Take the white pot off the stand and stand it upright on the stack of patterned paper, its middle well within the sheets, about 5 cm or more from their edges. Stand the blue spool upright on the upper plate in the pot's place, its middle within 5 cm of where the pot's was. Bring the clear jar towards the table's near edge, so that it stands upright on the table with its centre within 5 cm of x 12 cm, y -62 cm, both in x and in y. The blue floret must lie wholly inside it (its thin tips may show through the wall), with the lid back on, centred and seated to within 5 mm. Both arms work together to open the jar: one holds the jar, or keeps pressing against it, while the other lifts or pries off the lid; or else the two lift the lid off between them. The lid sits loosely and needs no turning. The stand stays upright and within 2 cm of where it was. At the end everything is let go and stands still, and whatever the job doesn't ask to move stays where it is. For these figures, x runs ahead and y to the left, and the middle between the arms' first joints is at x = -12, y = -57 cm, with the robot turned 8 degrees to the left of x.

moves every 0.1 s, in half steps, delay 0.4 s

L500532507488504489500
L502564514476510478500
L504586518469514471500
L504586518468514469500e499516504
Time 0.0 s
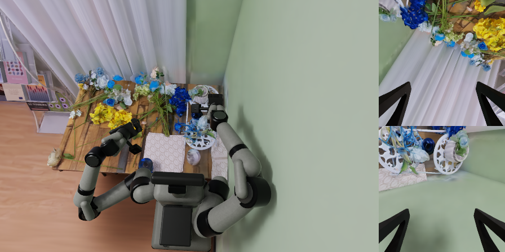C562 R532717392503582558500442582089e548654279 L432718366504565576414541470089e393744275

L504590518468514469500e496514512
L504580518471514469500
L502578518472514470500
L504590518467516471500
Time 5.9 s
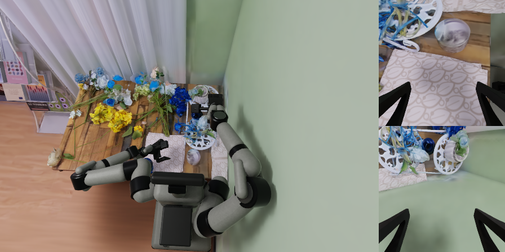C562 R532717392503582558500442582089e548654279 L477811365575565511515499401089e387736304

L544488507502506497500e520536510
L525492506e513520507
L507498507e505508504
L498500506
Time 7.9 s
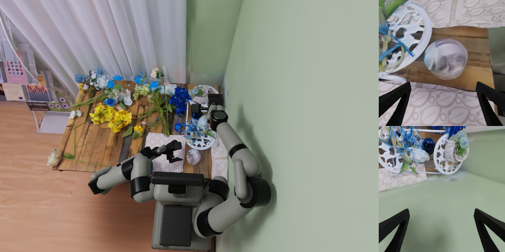C562 R532717392503582558500442582089e548654279 L493824366577563507509500400089e398759304

L548508502
L535504503
L531506505
L520500502
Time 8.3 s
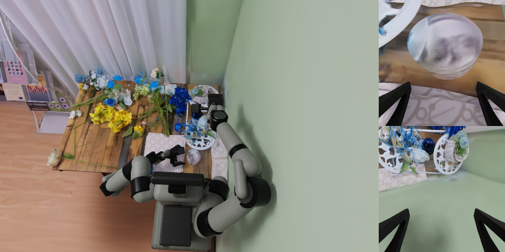C562 R532717392503582558500442582089e548654279 L501836366578562506508499400089e406768303

L509498501
hold
hold
hold
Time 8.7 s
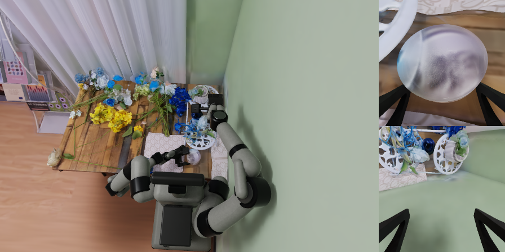C562 R532717392503582558500442582089e548654279 L506837366579562506508499400089e409771304

L503500502
L510500503
L509500501
L504500501
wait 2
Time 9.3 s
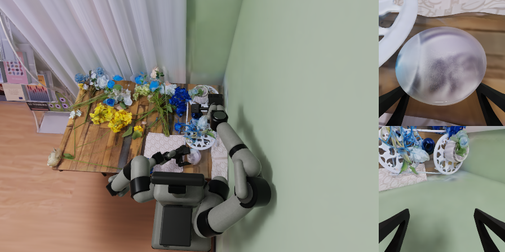C562 R532717392503582558500442582089e548654279 L506837367578562506508500400089e410772304

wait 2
L502498501501500498483
L502498501501500498483
L500500500500500500486
L500500500500500500486
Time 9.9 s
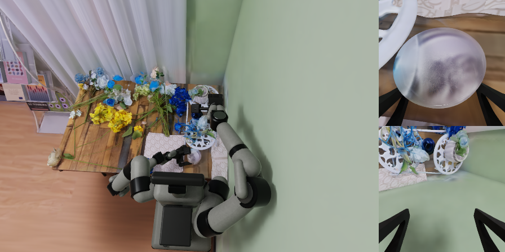C562 R532717392503582558500442582089e548654279 L507837367578562506508499400089e410772304

L500500500500500500486
hold
hold
hold
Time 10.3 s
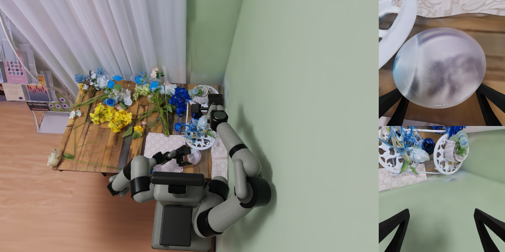C562 R532717392503582558500442582089e548654279 L507837367578562506508499400087e409771304

hold
L491490486
L480482473
L458470487500506500490
L442468505497510500490
L425474529500518500490
L418480542503522500490
L412496547500522500490
L414502544499522502490
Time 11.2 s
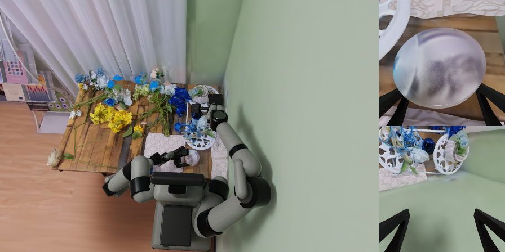C562 R532717392503582558500442582089e548654279 L500833364578562502504498400087e405767304

L430502543500516500490
L448500541501514498490
L476508522500508497490
L495516514
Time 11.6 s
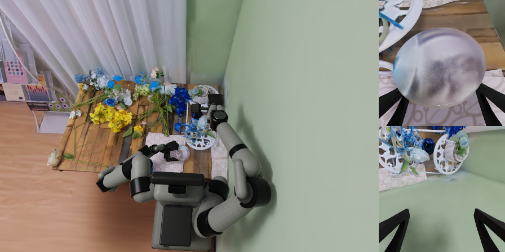C562 R532717392503582558500442582089e548654279 L482832372577562490488499401087e401761309

L504510501
L504500501
hold
hold
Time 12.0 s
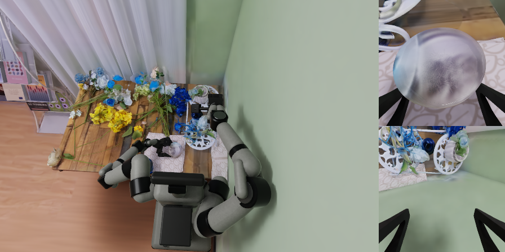C562 R532717392503582558500442582089e548654279 L475834377577562486482499402087e402761312

R499502502e499500502
R499506504501496496500e500500507
R499512509500492490500e501498513
R498518516501486486500e499498522
R493528520498480482500e496498529
R489536522498476479500e496498536
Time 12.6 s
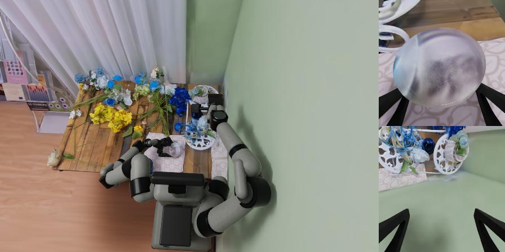C562 R532717392504582558500442582089e548654280 L476834378577562485482499402087e403762312

R484544523498472476500e497498542
R479550522496468475500e496500546
R475556521494464474500e495502551
R470564518494458474500e496504554
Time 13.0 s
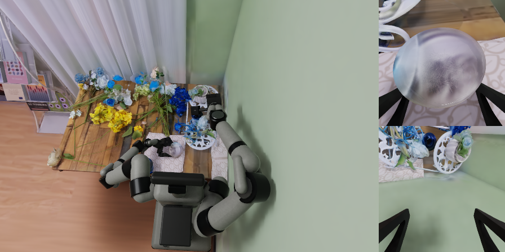C562 R532721395507581558482444581089e548654285 L475834378577562485482499402087e403762312

R462572515492454474500e497508559
R460580508490452473500e497512562
R453588500489448475500e496514564
R450592491486444475500e496518564
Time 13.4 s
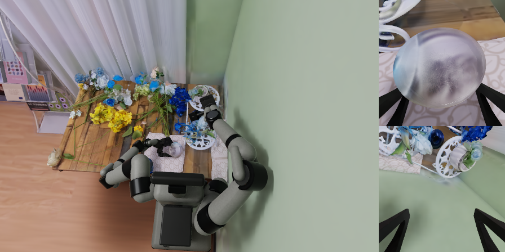C562 R528732399509581558452453574089e548654294 L475834378577562485482499402087e403762312

R447596481485442477500e495522565
R445598473484442478500e495524565
R445600463481442482500e496528564
R446598456482440484500e494532563
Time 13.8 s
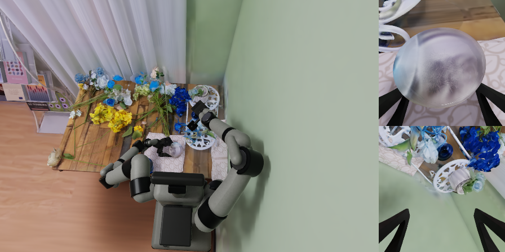C562 R521748400505584554420471553089e547657306 L475834378577562485482499402087e403762312

R450596449482440484500e495534558
R452592443481442486500e495536555
R453586439481444489500e494538553
R460580439483446490500e495538548
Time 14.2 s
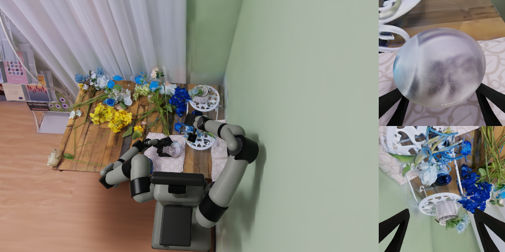C562 R511767393498590544402489517089e546662318 L475834378577562485482499402087e403762312

R466572438484450491500e496538544
R469566441485452494500e494536540
R472556443486456495500e494534535
R475550445486460495500e495532531
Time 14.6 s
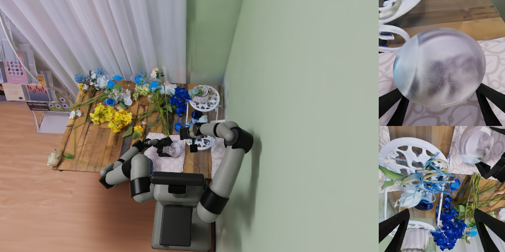C562 R503784382492595531403499478089e546669328 L475834378577562485482499402087e403762312

R478542455488466496500e496530526
R480536459490470497500e495526524
R485526469493476500500e496520516
R488518479496484499500e496514512
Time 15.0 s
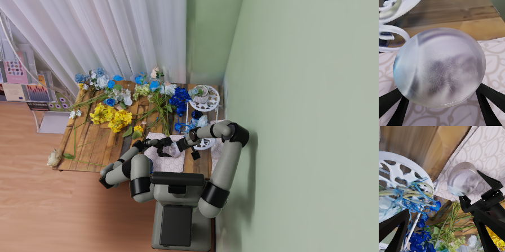C562 R499795371490597520414501449089e545675334 L475834378577562485482499402087e403762312

R492510487497490500500e497510508
R495506494e499504504
R495502496
R496502495
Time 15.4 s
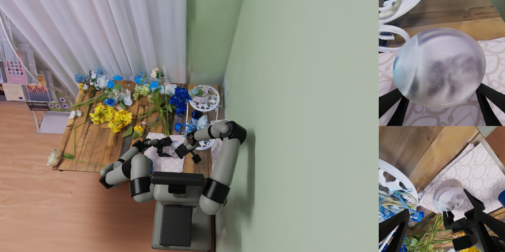C562 R497801365489598514424500435089e544679338 L475834378577562485482499402087e403762312

R495502496
R496502495
R497500498
hold
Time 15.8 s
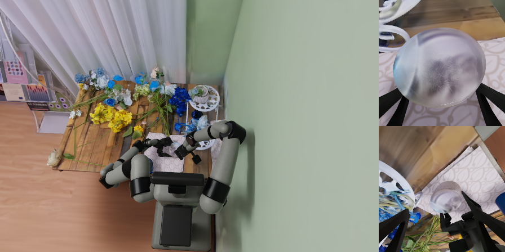C562 R497801365489598513425500434089e544680338 L475834378577562485482499402087e403762312

hold
R486526509 L500502500
R473552517
R463584520
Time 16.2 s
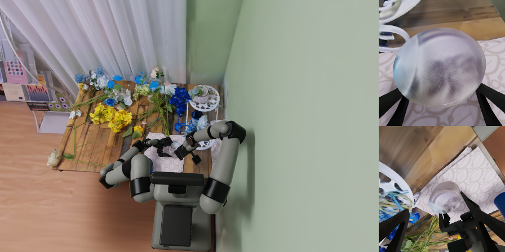C562 R496801364488598513425499434089e544681339 L475834378577562485482499402087e403762312

R464602523e488608551
R473596520e496606539
R484584508
R493546503
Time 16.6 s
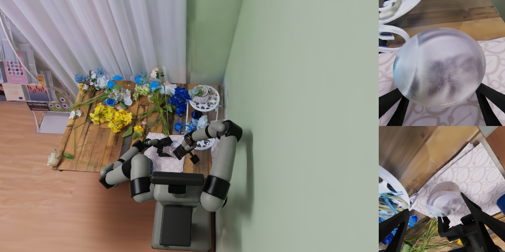C562 R492810367487598512426499433089e542689344 L476834378577562485482500402087e403762312

R500516503
R506502505
R506502502
R504502501
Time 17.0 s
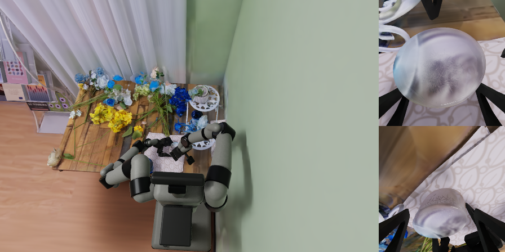C562 R487826370486598511425497433089e540704350 L476834378577562485482500402087e403762312

hold
hold
hold
R495504506
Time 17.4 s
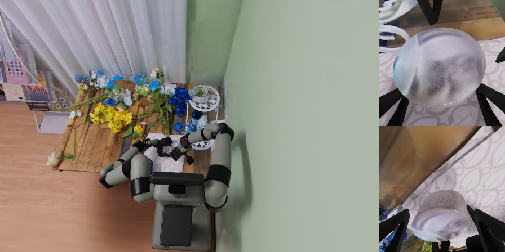C562 R487826371487598512425498433089e539705350 L476834378577562485482500402087e403762312

R489510515
R487508518
R485504511
R487498508e508514503
R493498507e512512501
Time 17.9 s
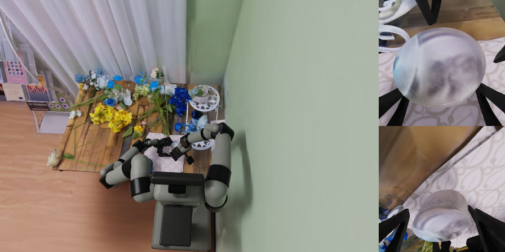C562 R487827372488598513426500433089e539706351 L476834378577562485482500402087e403762312

hold
hold
hold
R500500503498502499484
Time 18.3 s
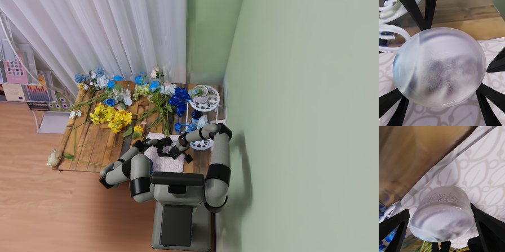C562 R485827374488599512426500432089e538708351 L475834378577562486482500402087e403762312

R500500503500502500484
R499500502500502500486
R500500500500502500487
R500500500500500500486
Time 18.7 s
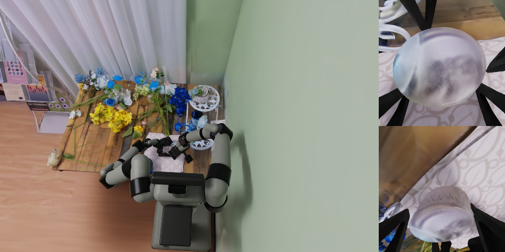C562 R485827373488599512426499433088e538708351 L475834378577562486482500402087e403762312

R500490503
R499480502
R499466504
R501452506
R501466506
R502486504
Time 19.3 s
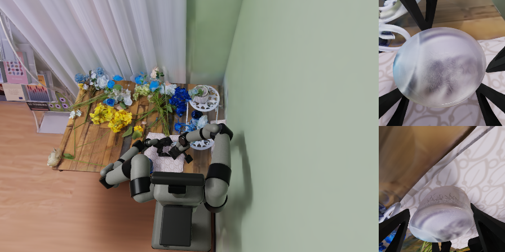C562 R485827373488599512426499433088e539707351 L475834378577562486482500402087e403762312

hold
R499500494
R498500496
R498498496
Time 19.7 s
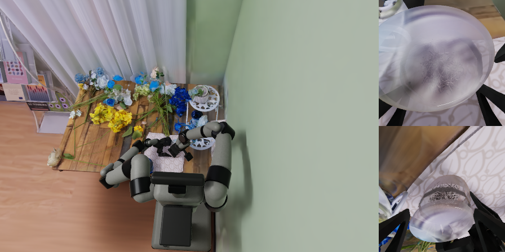C562 R485820375488598514426500433088e539703350 L475834378577562486482500402087e403762312

R500500497
R498500496
hold
L500500500500500500514
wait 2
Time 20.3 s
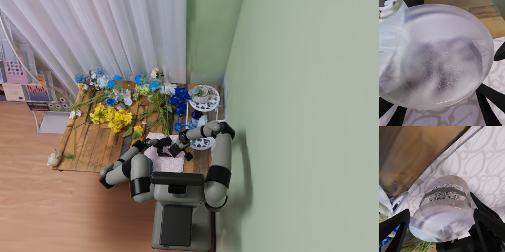C562 R485821375488598513426500433088e539703350 L475834378577562486482500402087e403762312

hold
hold
hold
L485498504
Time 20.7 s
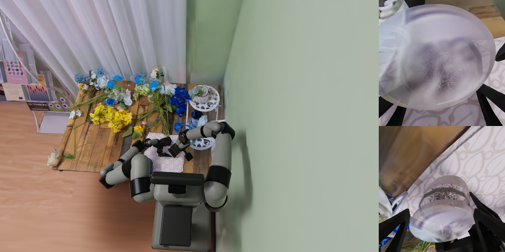C562 R485821375488598513426500433088e539703350 L475834378577562486482500402089e403762312

L469496505
L457466508496484505500
L450436511496472509500
L458428521498464513500
L462440529496460516500
R516476499499500494490 L483462537494458515500
